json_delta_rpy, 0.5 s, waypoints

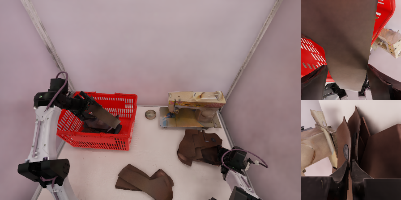R 312 -448 83, 74 -37 -56, -51 23 -83, 2. L 422 253 324, 54 -37 -76, 55 -52 65, 61. Camera -68 -22 878, 71 -2 -71, -3 -100 0

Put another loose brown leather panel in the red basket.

{"right": {"position": {"x": -3.0, "y": 1.3, "z": 22.0}, "rotation": {"roll": -0.4, "pitch": -1.3, "yaw": -0.2}, "grip": 0.00}, "left": {"position": {"x": 12.1, "y": 51.9, "z": -135.4}, "rotation": {"roll": 17.2, "pitch": 22.3, "yaw": 20.2}, "grip": 0.54}}
